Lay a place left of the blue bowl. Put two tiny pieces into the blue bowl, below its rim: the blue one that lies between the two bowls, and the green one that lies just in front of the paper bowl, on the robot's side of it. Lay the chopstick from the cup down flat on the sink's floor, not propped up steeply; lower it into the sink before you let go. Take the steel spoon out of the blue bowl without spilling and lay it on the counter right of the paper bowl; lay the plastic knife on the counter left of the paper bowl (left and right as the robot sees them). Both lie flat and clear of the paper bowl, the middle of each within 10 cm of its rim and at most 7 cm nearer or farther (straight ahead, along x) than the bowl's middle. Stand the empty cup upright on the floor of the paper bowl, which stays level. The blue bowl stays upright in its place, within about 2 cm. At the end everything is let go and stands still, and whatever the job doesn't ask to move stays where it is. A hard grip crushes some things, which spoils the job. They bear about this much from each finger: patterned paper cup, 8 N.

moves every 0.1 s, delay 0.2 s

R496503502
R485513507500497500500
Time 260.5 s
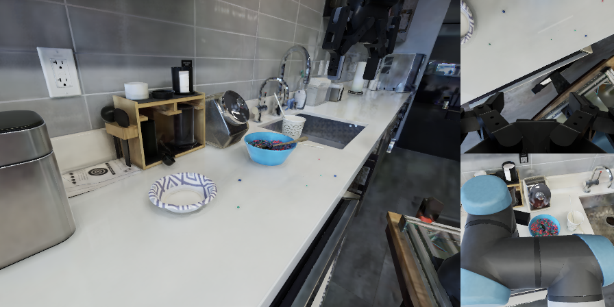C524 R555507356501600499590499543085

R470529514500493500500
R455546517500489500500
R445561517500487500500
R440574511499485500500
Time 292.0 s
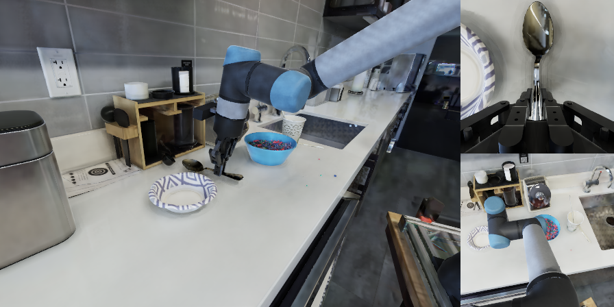C524 R496573386486599506541500591012

R500504500500500500515
R500502500500500500515
R500501500500500500515
R500500500500500500508
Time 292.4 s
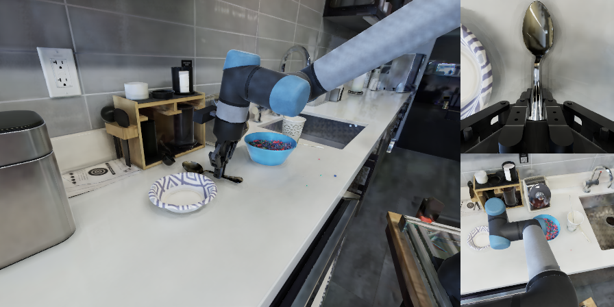C524 R496575386486599506541500591015

hold
hold
hold
hold
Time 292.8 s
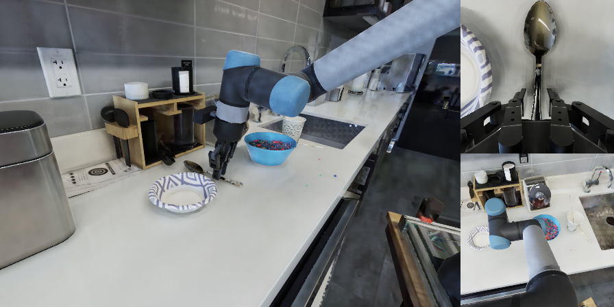C524 R496575386486599506541500591027

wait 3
R500487500
R500475500
R510459507501500503505
R520452513502500505505
R534451522504499508505
R540457525504499508500
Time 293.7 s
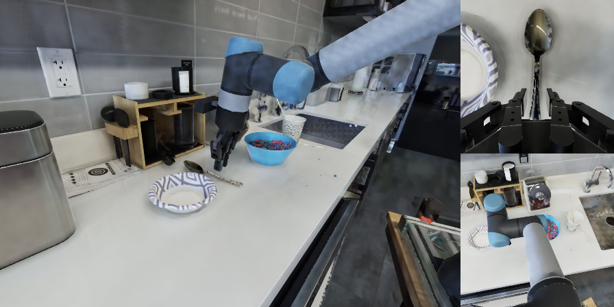C524 R498566387485599507541500591029

R545462528505499509500
R545462527504500509500
R545462527505500510500
R545462527504500510500
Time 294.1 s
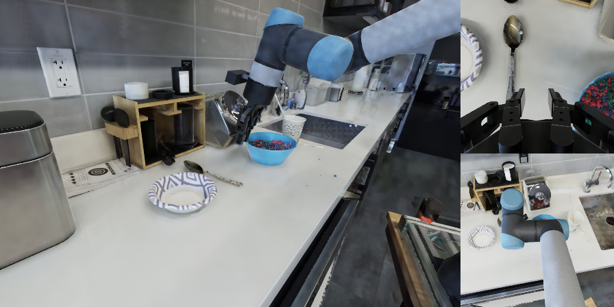C524 R512551397475596511540500592032

R545463527505500509500
R543464526504499509500
R535471520504499507500
R526478515502500506500
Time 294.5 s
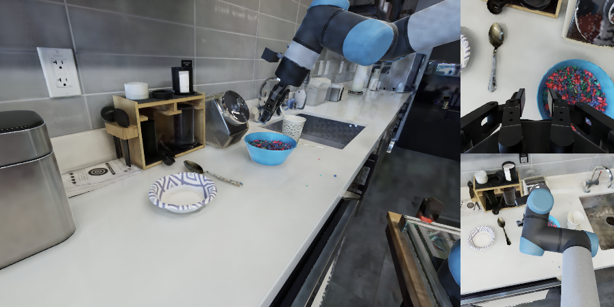C524 R528538407464592516540500592032

R513489507501500503500
R506495503
hold
hold
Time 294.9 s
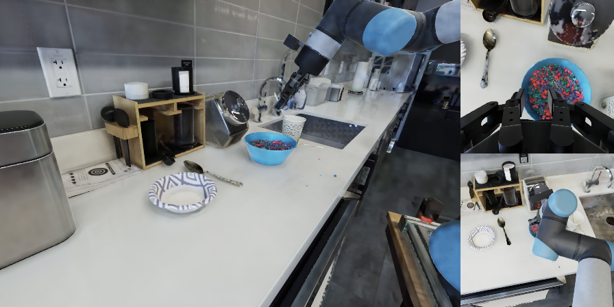C524 R537531412458589517539501592032

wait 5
R501500514501500502500
R508500551502500508500
R522500597504499515500
R541500627508499519500
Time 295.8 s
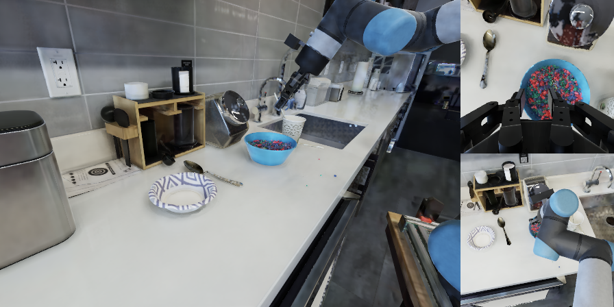C524 R537531415456588518539501592032

R554500623510500518500
R548501588509501513500
R526500543505500506500
R507500512
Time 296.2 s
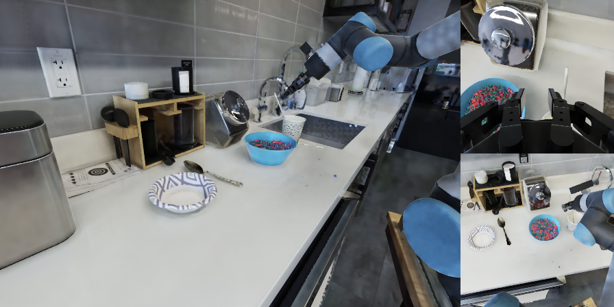C524 R550531456438575525538501592032

R500500502
hold
hold
hold
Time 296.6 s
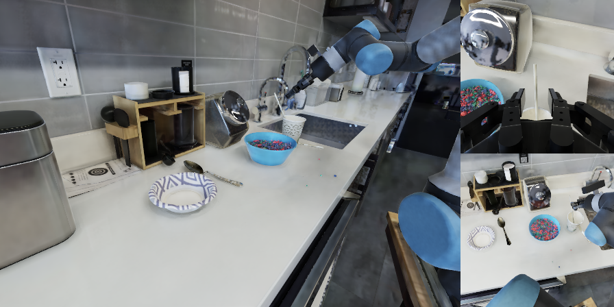C524 R554531462436572527538500592032

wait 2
R496504502500498500500
R492507502500497500500
R489510502500496500500
R489510502500496500500
R490510503
R490510503
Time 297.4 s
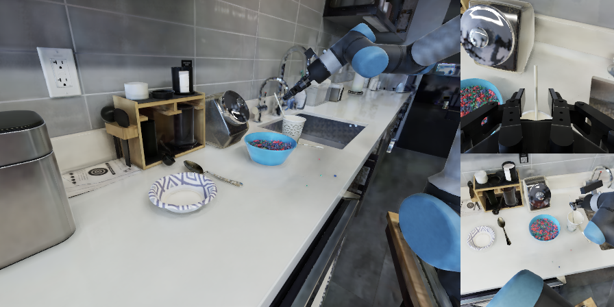C524 R552534463435572524535500594032

R490510503
R490510503
R492508502
R494506501
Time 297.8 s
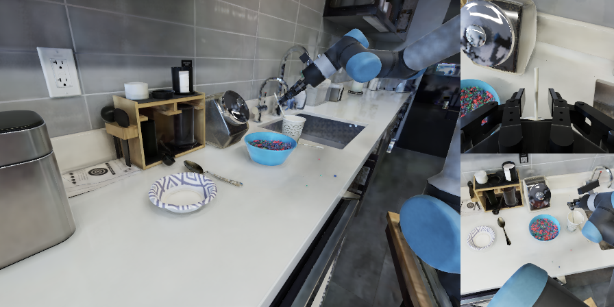C524 R549537464434572523533500594032

R497503501499500500469
R498502500499500500469
R499501500500500500469
R499501499500500500483
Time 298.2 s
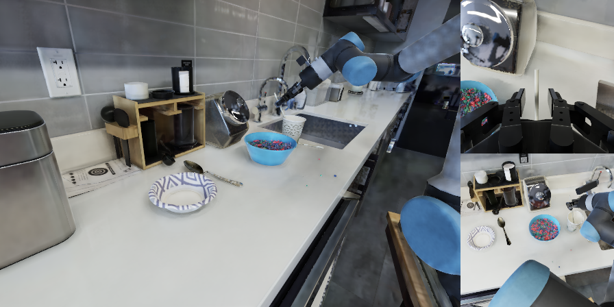C524 R547539465434572523533500594024

hold
R499501499
hold
hold
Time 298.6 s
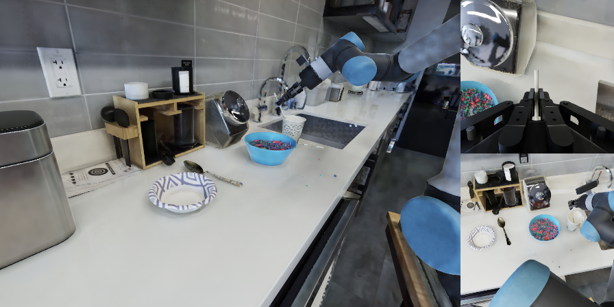C524 R547539465434572523533500594005

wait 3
R500491499
R500481499
R500462500
R500450501
R500437501
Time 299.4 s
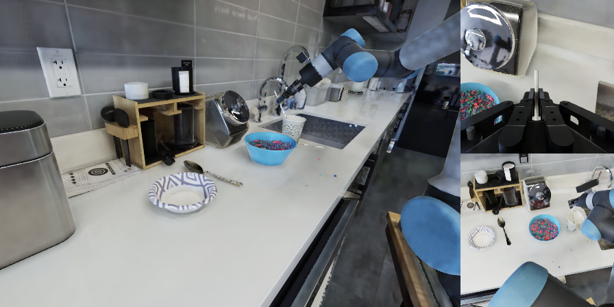C524 R547536465434572522533501594005

R500433500
R510433498499503499496
R519437497497506499496
R536447495494511498496
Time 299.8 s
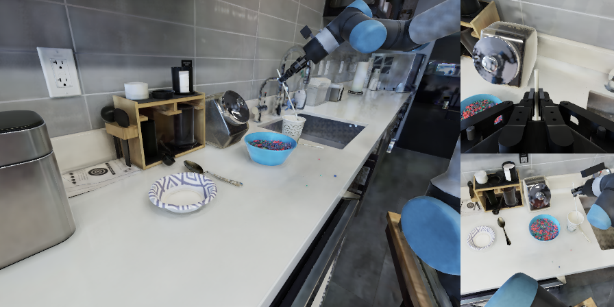C524 R547515465435572522534501594005

R546455495492514498496
R544467495493513497496
R533474496495510498496
R517484498498505499496
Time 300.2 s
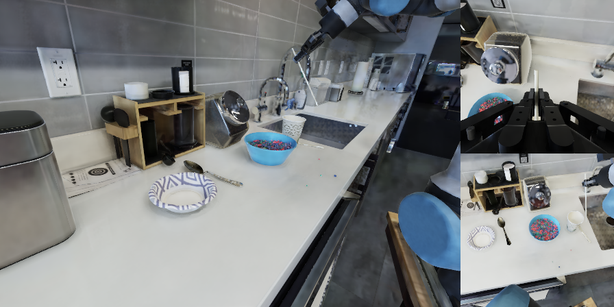C524 R559499464440576524546509588005

R508491499
R502495500
R501496500
R501496500
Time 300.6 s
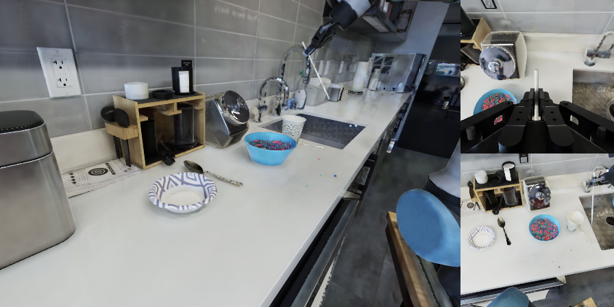C524 R565494463442578524551511585005

R501496500
R501497500
R500497500
R500498500
hold
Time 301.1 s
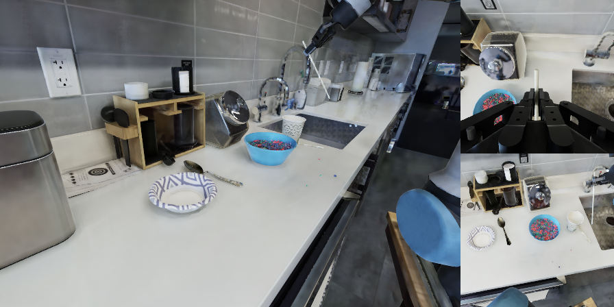C524 R566494463442578525552511585005

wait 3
R502502502499501500496
R506508510496504500496
R513517522492509499496
R520528535487513499496
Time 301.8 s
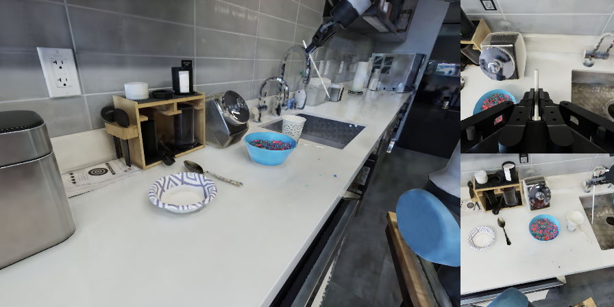C524 R566494463443578525552511584005

R527538545483518498496
R534549552480522498496
R540559557478525497496
R546568559476527497496
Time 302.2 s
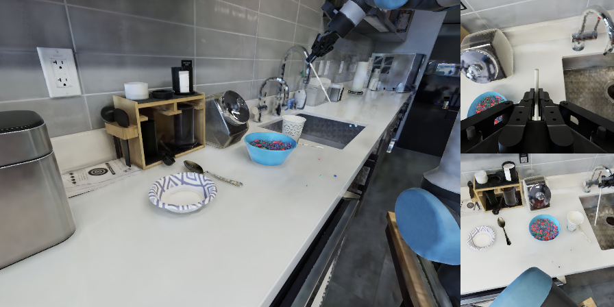C524 R573503476448583522566523571005

R550576559475530496496
R553584556475532494496
R555591552475532493496
R557596546475532493496
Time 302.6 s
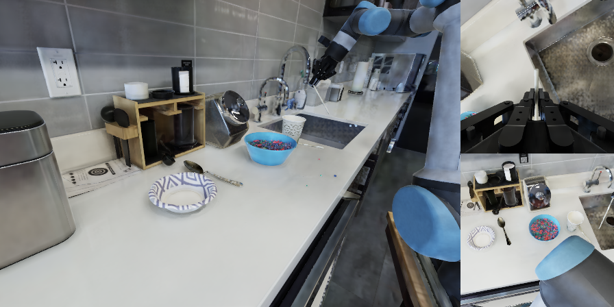C524 R589527497459590513587534535005

R557599539476532493496
R555598532477531491496
R552596525479529491496
R549591518481527491496
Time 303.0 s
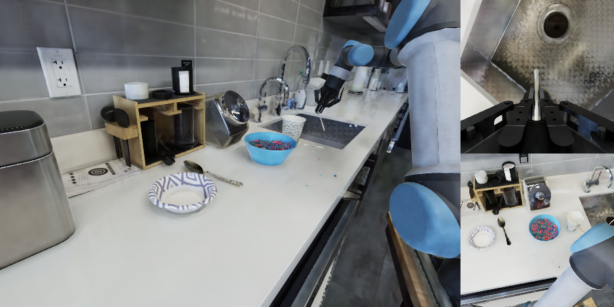C524 R609560514471596499595529488005

R544585511484524491496
R537575506486521491496
R530563502488517493496
R522548499491513495496
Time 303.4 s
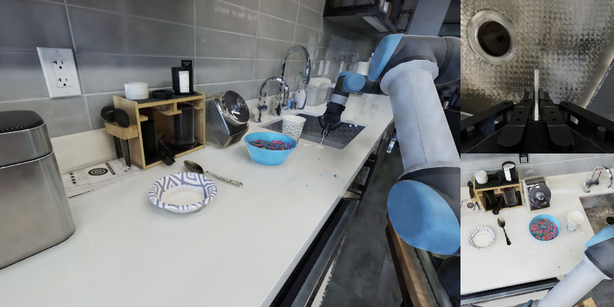C524 R625591521480597486587511453005

R514532498494507497496
R506517498497503498496
R502508499
R501505499
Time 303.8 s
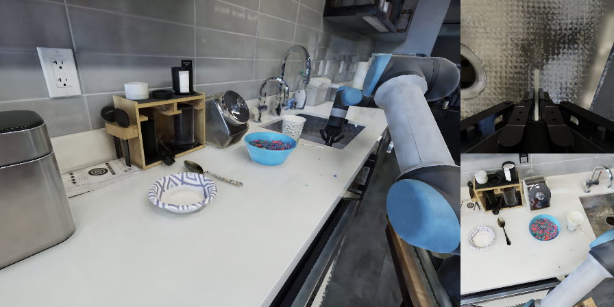C524 R633605522484597480580500440005

R500505499
R500505499
R500504499
R500503499
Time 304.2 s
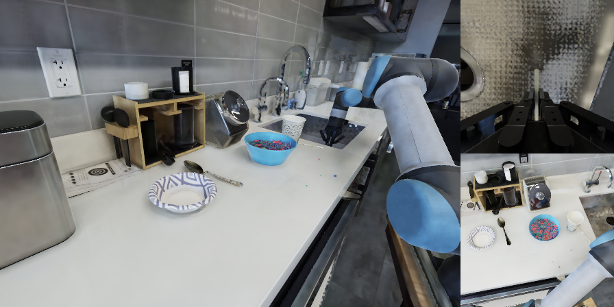C524 R633606522484597479580500440005

hold
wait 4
R500506500
R500511500
R500515500
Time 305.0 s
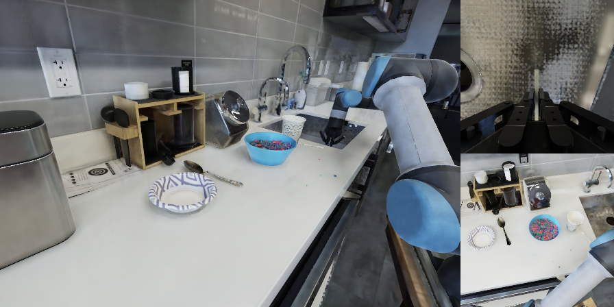C524 R633607522484596479580500439005

R500516499
R500511499500500500519
R500505499500500500519
R500500500500500500519
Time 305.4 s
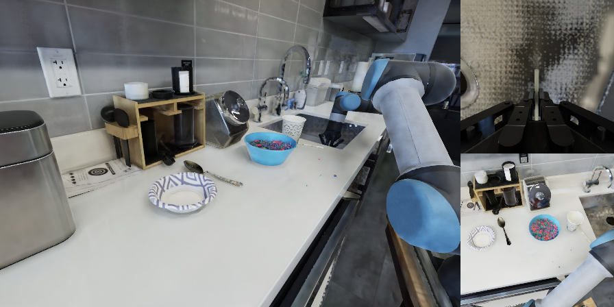C524 R633611522484597479580500439005

R500500500500500500510
hold
hold
hold
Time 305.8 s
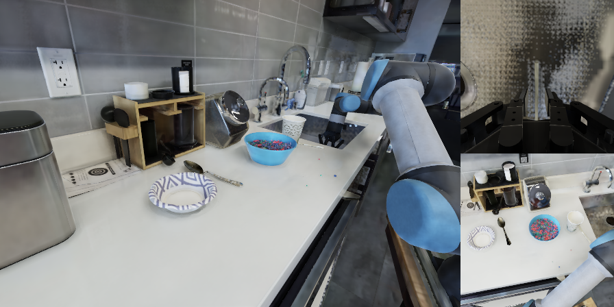C524 R633612522484596479580500439024

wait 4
R500490500
R500480500
R499463499
R498452498501498500500
R489449488502493500500
R481453478503488501500
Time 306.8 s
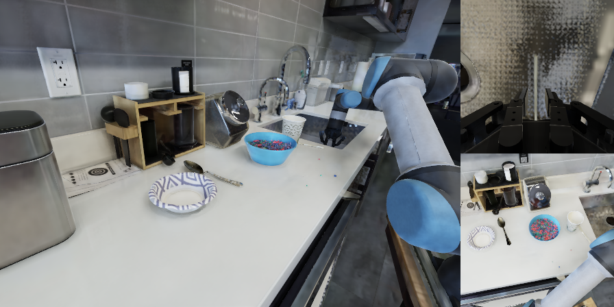C524 R633606521484596478580499440024

R475460471504485501500
R476464471504485501500
R480473477503488500500
R484478483502491500500
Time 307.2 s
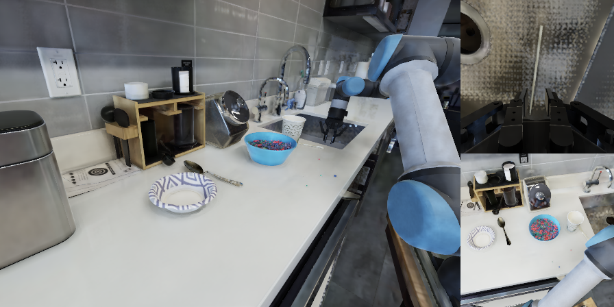C524 R627591512486597478587502451024

R492486493502495500500
R496491497
R499495501
R499495500
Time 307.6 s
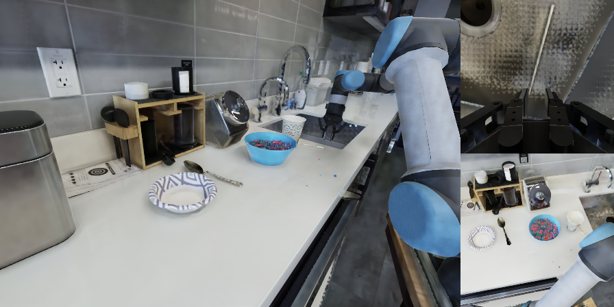C524 R622586507488597479592503461024

R499495501
R499495501
R499496501
R500497500
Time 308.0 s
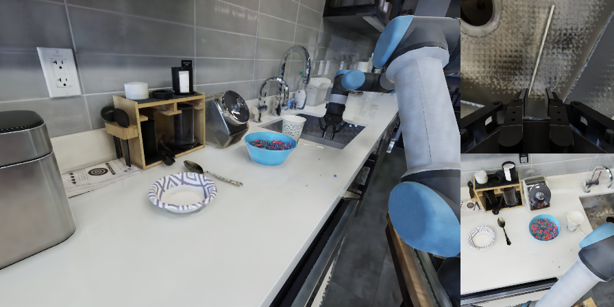C524 R622586506488597479592503461024

hold
hold
hold
hold
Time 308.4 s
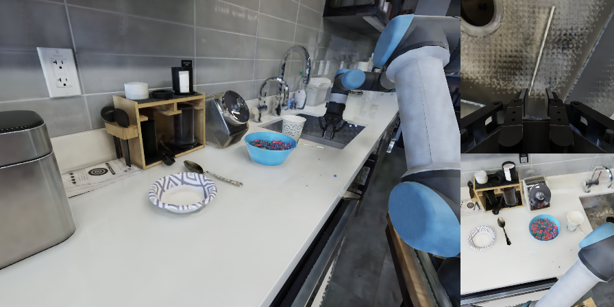C524 R622585507488597480592503461024

R499499499
R495498497501496500500
R490495493502491501500
R485493489503485501500
R481490485504481502500
R477489481505476501500
R474487477506473502500
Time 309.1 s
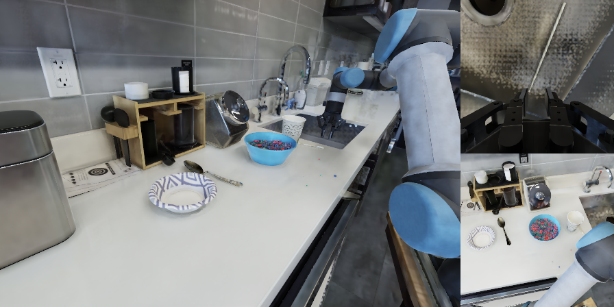C524 R618583504489598481596505473024

R472487473506470501500
R471487470506469502500
R470487467506467501500
R471487465507466501500
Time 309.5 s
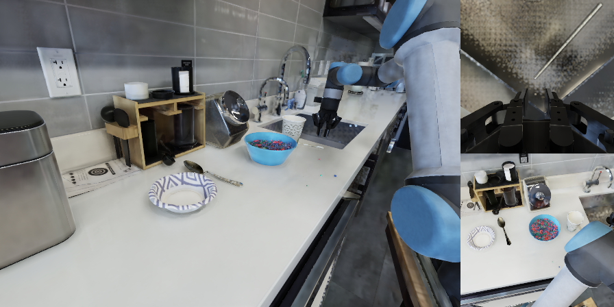C524 R609578495493599485599508508024

R472489463506465501500
R473490462506466501500
R475491462505467500500
R477493463505469499500
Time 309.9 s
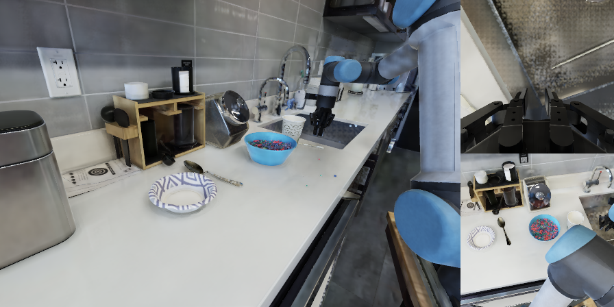C524 R599573482496600491587508549024

R480495464505470499500
R483496467504474499500
R486497471504477499500
R489498476502482499500
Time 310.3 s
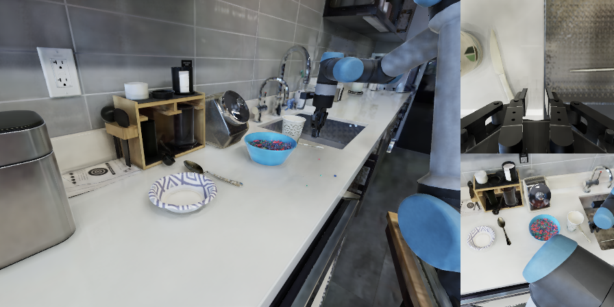C524 R591571469499600497561503579024

R492499482502486500500
R495500489501491500500
R498501495501496500500
R499501498
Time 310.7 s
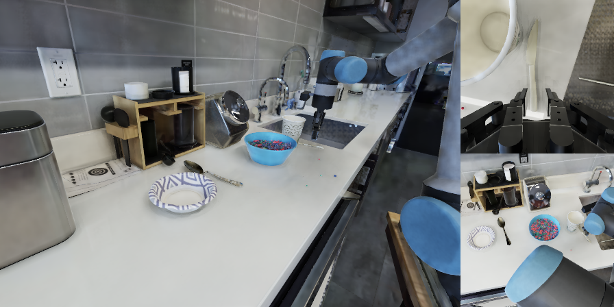C524 R588570461500600499544501590024

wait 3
R500502499
R500503500
R500504500
R500504500
R500505499
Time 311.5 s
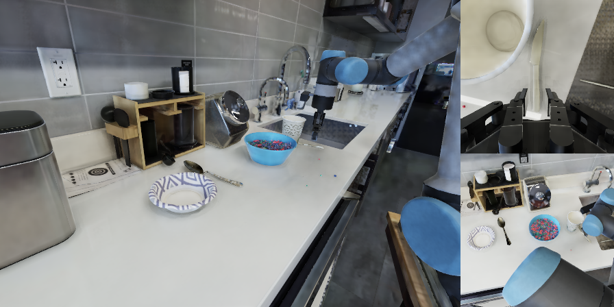C524 R587570460500600501541500591024

R500505499
R500506500
R500506500
R500506500
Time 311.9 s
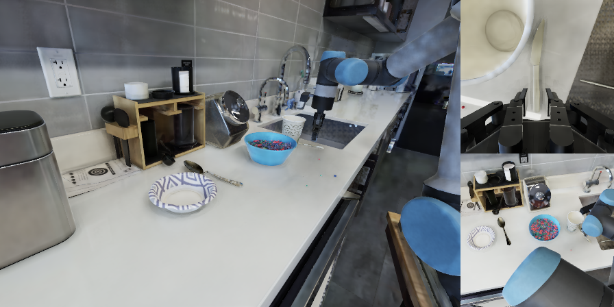C524 R587570460500600501540499591024

R500506499
R500507499499501500500
R500507499
R500507500
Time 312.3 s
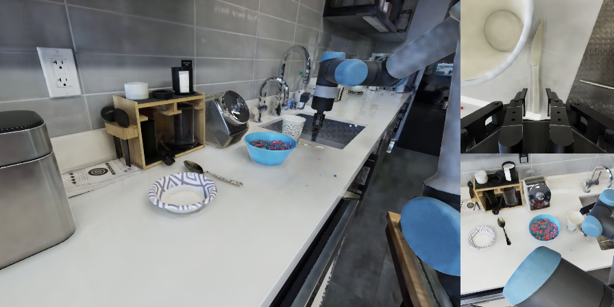C524 R587571460500600501541499591024

R500507500
R500507499
R500507499
R500507499
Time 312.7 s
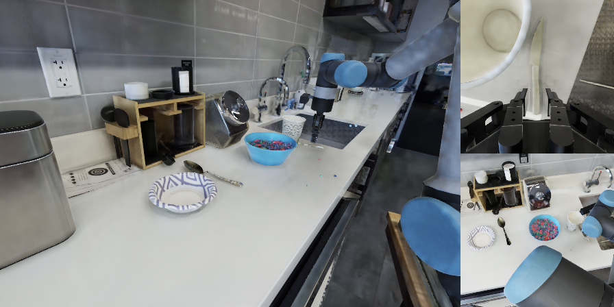C524 R587572460500600501541499591024

R500507500
R500507500
R500507500
R500507499
